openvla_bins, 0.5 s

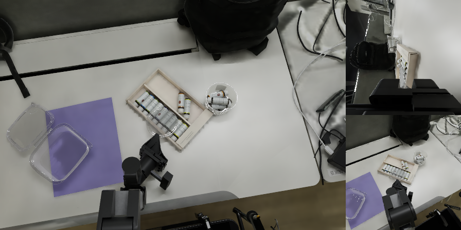R -61 79 1066, 59 -63 51, -15 54 83, 5. Camera 1089, 0 -28 -96

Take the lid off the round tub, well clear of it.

128 132 141 127 128 128 103
